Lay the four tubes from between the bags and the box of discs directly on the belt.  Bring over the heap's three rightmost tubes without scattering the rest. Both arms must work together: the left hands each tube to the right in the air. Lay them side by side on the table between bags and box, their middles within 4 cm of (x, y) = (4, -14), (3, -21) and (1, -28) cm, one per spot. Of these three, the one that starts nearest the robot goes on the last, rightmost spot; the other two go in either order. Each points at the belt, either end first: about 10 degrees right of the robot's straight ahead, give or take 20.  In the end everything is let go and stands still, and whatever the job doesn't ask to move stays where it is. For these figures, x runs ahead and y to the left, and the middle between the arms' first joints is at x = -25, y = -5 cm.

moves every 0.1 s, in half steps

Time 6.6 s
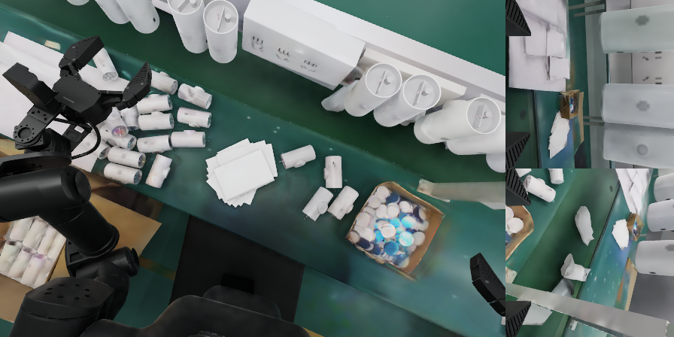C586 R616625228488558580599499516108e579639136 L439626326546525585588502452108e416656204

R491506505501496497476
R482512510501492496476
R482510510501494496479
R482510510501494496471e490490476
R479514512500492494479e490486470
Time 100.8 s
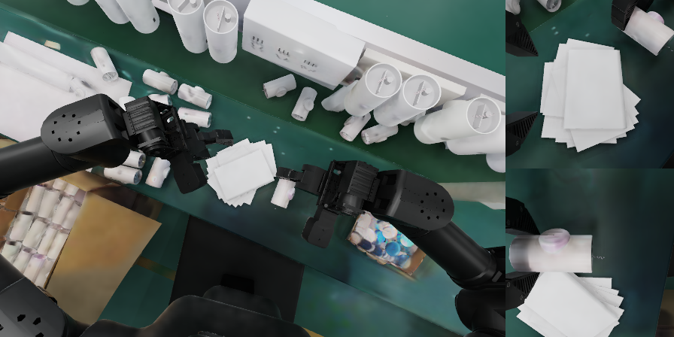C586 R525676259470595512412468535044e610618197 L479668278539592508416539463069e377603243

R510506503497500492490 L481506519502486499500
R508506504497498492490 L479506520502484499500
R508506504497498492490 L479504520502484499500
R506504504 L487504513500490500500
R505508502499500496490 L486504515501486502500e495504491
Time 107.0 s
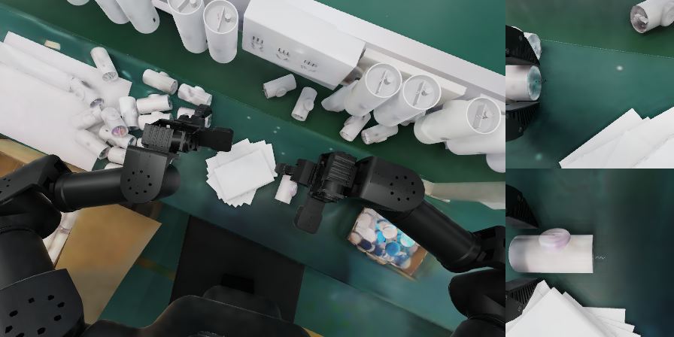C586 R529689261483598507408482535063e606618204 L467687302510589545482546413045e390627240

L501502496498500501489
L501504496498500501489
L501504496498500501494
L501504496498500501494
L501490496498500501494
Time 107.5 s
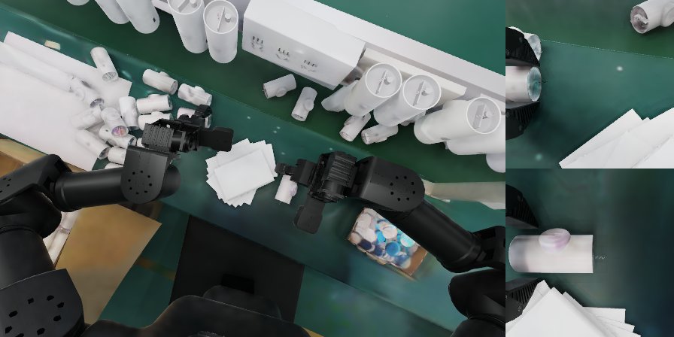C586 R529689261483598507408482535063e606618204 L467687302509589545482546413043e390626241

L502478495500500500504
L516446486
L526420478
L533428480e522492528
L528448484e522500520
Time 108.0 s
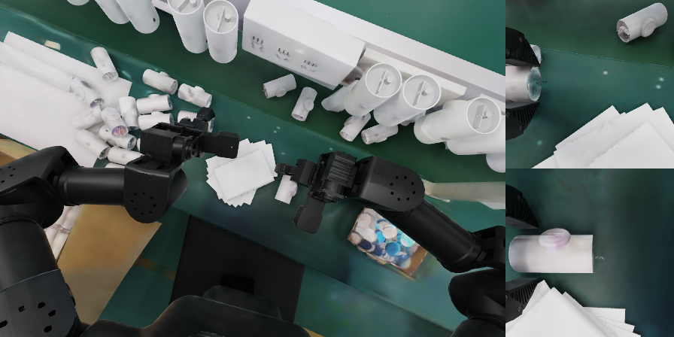C586 R529689261483598507408482535063e606618204 L471675296509589544482545412043e393624246

L514474491
L505486502
L502492506
L502492506
L500492506
L501494508
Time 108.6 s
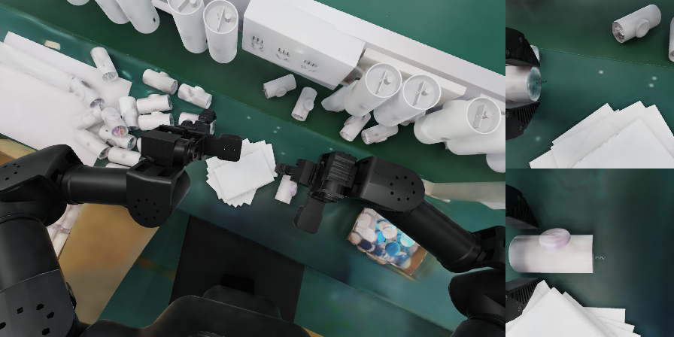C586 R529689261483598507408482535063e606618204 L472673295509589544482545413043e394624247

L502496506
L501496502
hold
hold
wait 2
R502488499 L502500495500504500500
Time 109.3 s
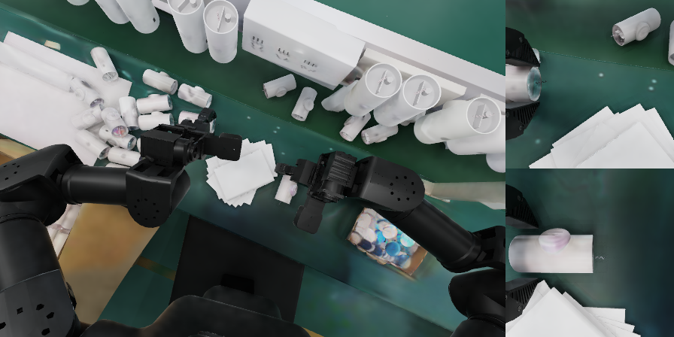C586 R529689261483598507408482535063e607617204 L473672295509589545481546413043e394624247

R504476499 L505500490500508500500
R506468500 L506500487498510501500
R508468504 L506498487498510501500
R507468502 L506496487500510500500
R507466502 L506498487500510500500
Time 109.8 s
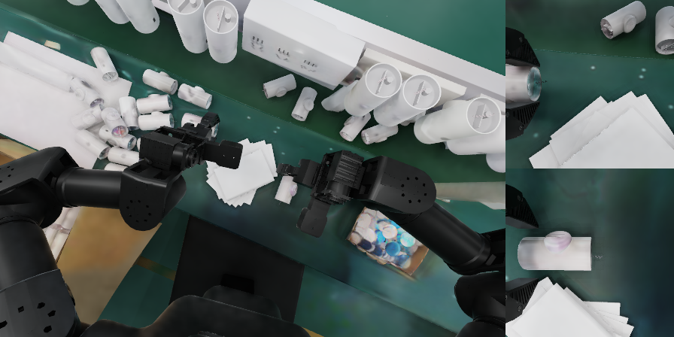C586 R530682260483598506408482535063e608615204 L475672292513589543474545415043e392624246

R507466502 L508500487500510500500
R506472504 L505500490500508500500
R503474503 L507498483500512500500
R503472503503502501500 L511496477501518502500
R503470503e513478500 L514498474501520502500
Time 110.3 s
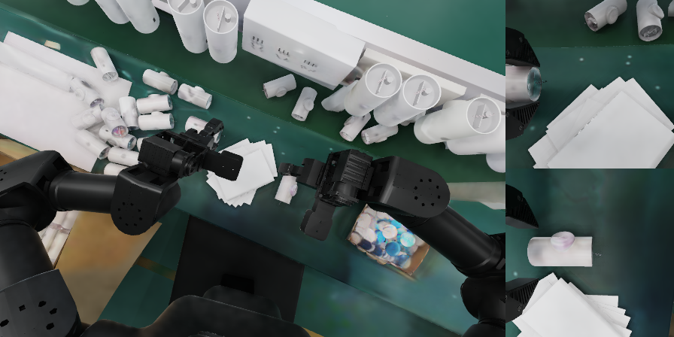C586 R530676260482598507408481536063e609613204 L477672287518589541463545419043e390623244

R503470503e513476502 L514498474500518500500
R503478501 L509498482500512500500
R499486503504500501500 L509498482500514500500
R495492504 L511498477498516501500
R492492503503502503500 L512496475500518500500
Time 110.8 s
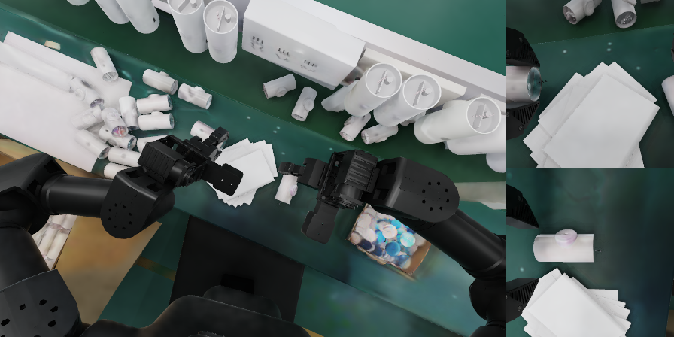C586 R529672261482598509409480536063e611610204 L480671282523590538452545424043e387621243

R491490503 L515496476500520500500
R494492502503500501500e505488502 L507498483500512500500
R494492502503500501500e505486502 L507498485500512500500
R495492504504500501500 L511498477501518502500
R493492504505500502500 L514496474501520502500
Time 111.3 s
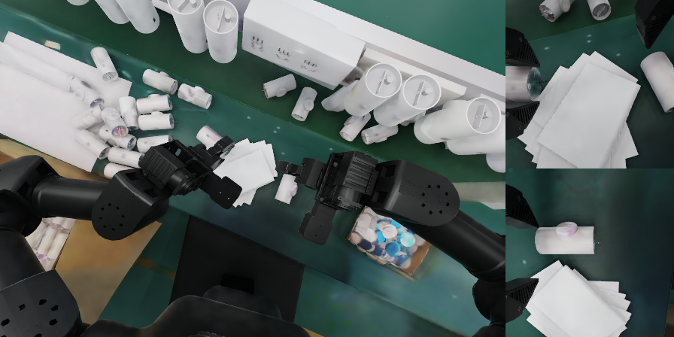C586 R527670261480597511409477535063e611609205 L483671276528590534441544432043e385620242

R492492503 L514498474500518500500
R496494501 L509498482500512500500
R494492502503502501500 L509498482500514500500
R491490505505502502500 L511498477500518500500
R489490504 L513496476500518500500e498504494
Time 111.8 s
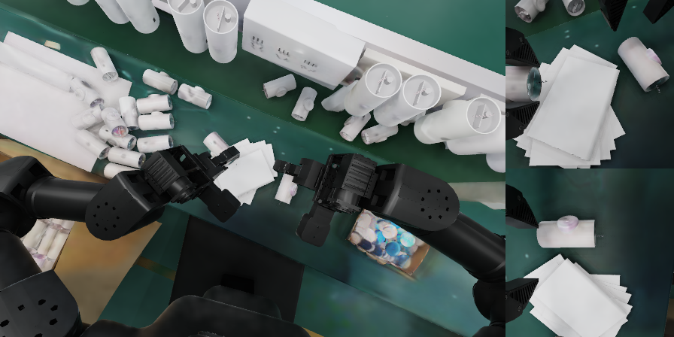C586 R525669262478597514410475535063e611609205 L486671270533590529432544441043e384618241

R490494501503500503500 L513496476501518502500e501506496
R492494503 L511500482500512500500
R494494502503500501505 L511498483500514500500
R492492503503502501505 L513498476498520501500
R488492502503502503500 L512496479500520500500
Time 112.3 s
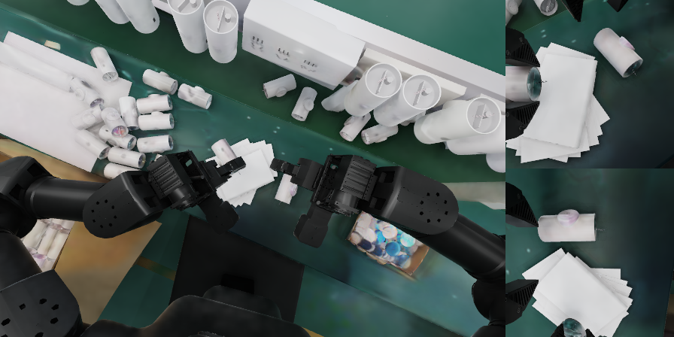C586 R523667263477596516411472536067e611609205 L490670264536590523423543453043e384618241

R488492502 L511496482503518501500
R486490503503500503500 L512498479501524502500
R485488505506500504500 L514500474498530501500
R485488505506500504500 L510498486500524500500
R484488503506502504500 L506498492503528501500
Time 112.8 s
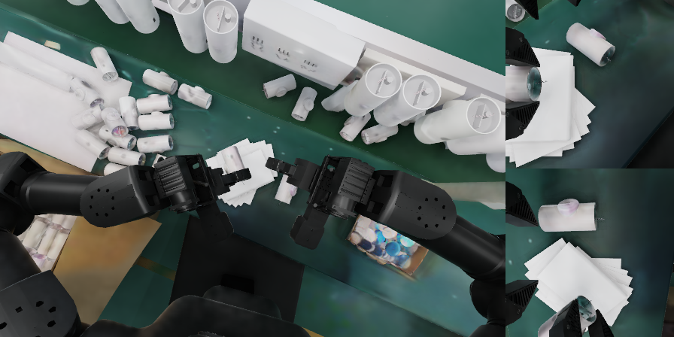C586 R520665264474594520412468535068e610610205 L493670257540590514414543472043e384616243

R480486505506502504500 L507498489501536502500
R478486503506500504500 L506498492501538502500
R477484506506500506500 L507496496502536499500
R477484506506502506500 L509498495500538500500
R479484505508502506500 L508498493501538502500e526512521
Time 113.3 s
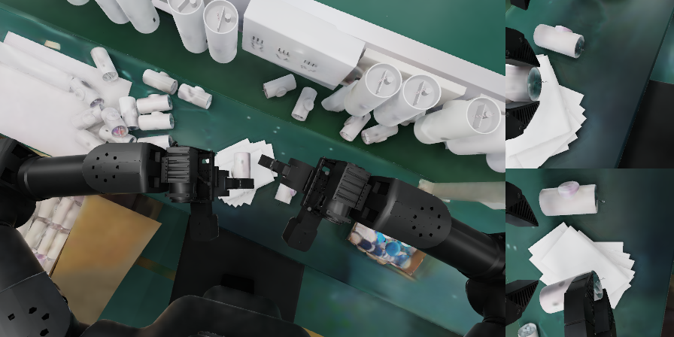C586 R515662266470592526414462534068e609611206 L495669253542591499409542504043e386614247

R478484503508500506505 L506498494501538502500e531514521
R478484503506500504505 L508498491498538501500
R477486506506502504505 L508498497500532500500
R477486506506502506500 L507500496501528502500
R478500503504500505500 L502502495501518502500
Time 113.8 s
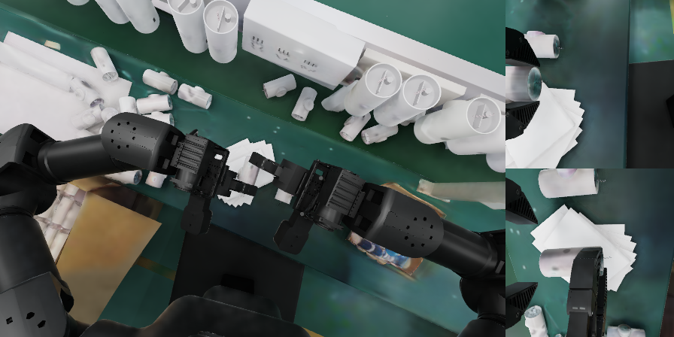C586 R509658267466589531416457533073e608613207 L496669251539591487414541530043e394616252

R479512505 L502500499500510500500
R484514503503500501500 L500500500500506500500
R488516502
R492520501
R492520501
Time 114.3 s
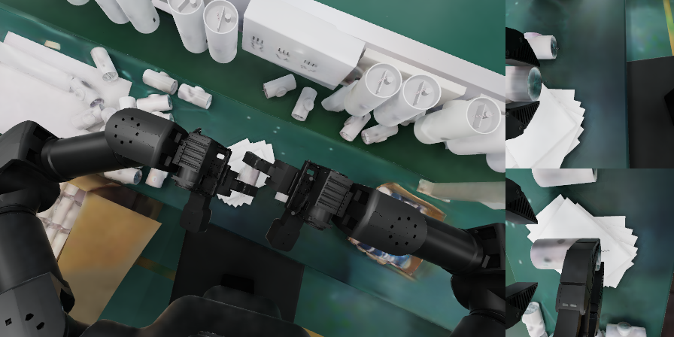C586 R506662268465588533416455532073e606615208 L496669251538591486415541533043e395616253

R492518501
R492516501
R494516500
R496512501
R496510501
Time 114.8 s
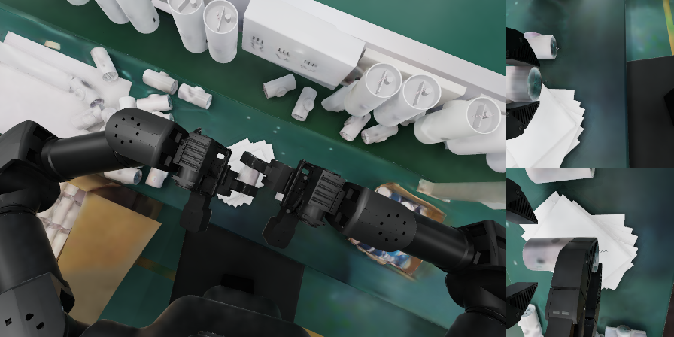C586 R504665269465588533416455532073e604617208 L496669251538591485415541533043e395617253

R496510501
R496510501
R496510499
R496510501
R498508501
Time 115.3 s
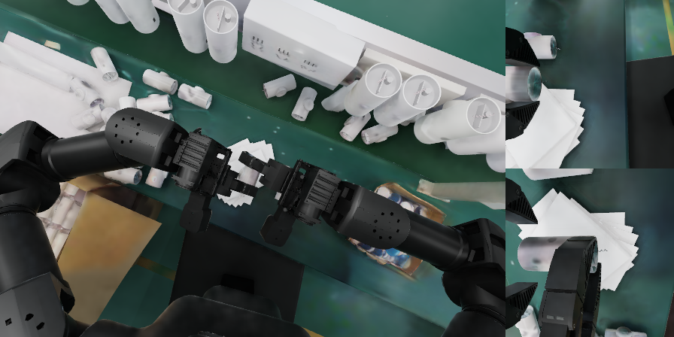C586 R503667269465588533416455532073e604618209 L496669251538591485415541533043e395617253

R498508501
R497506499
R497506499
R498506501
R498506501
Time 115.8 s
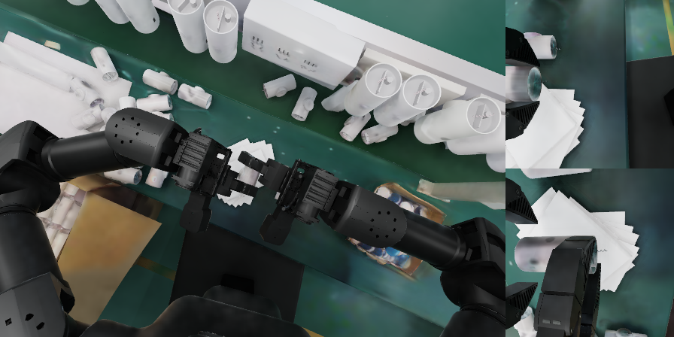C586 R503669269465588533416455532073e603618209 L496669251538591485415541533043e395617253

R498504501
R498504501
R498506501
R497506499
R497506499
